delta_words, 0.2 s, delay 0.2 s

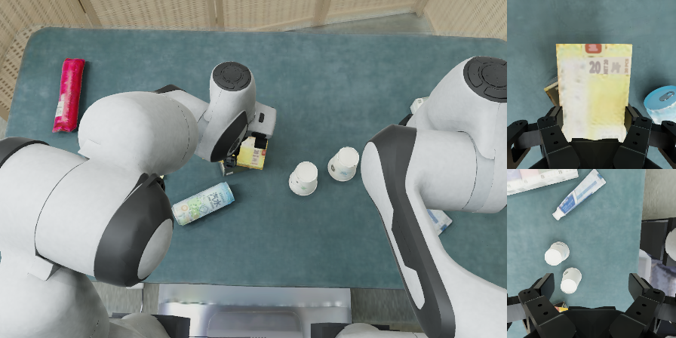R 269 773 266, -1 100 1, -5 0 -100, 85. L -39 1030 413, -1 100 -2, -18 -2 -98, 64. Camera 1100, 1 94 33, 100 -1 0

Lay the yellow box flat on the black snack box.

L right 2 down 4 away 3 tipaway 1 tipright 1 close 40
